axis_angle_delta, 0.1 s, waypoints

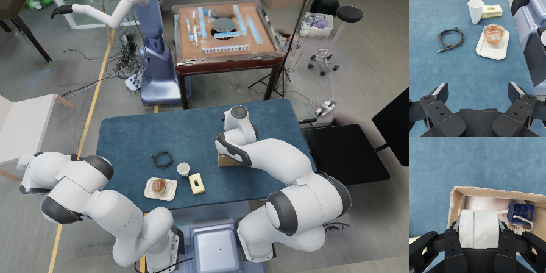R 452 -176 233, 18 1 -98, 5 -100 0, 44. L 348 547 197, 1 -71 -71, -100 -2 0, 85. Camera -101 -3 1233, 50 -3 -86, -11 -99 -3

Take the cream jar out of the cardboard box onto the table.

right position: 2.2 6.2 0.3; rotation: -0.58 -0.21 -0.79 1.9; gripper: 3.4
left position: 0.0 0.0 0.1; rotation: 0.94 -0.19 -0.28 0.7; gripper: 8.5
